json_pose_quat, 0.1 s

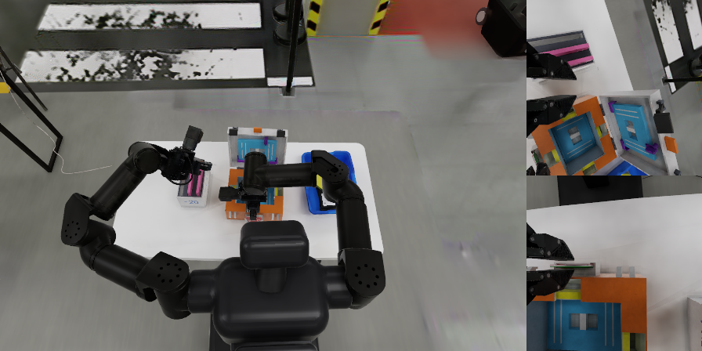R 363 32 118, 0 0 -100, 100 -7 0, 13. L 500 214 309, 51 -22 -83, -41 -91 -1, 22. Camera -129 30 1339, 49 -3 -87, -3 -100 2
{"right": {"position": [0.363, 0.032, 0.118], "rotation": [0.002, -0.733, -0.681, 0.002], "gripper": 0.013}, "left": {"position": [0.500, 0.214, 0.309], "rotation": [0.055, 0.936, -0.200, 0.284], "gripper": 0.022}}

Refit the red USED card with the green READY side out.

{"right": {"position": [0.365, 0.031, 0.117], "rotation": [-0.001, -0.733, -0.680, 0.000], "gripper": 0.012}, "left": {"gripper": 0.023}}
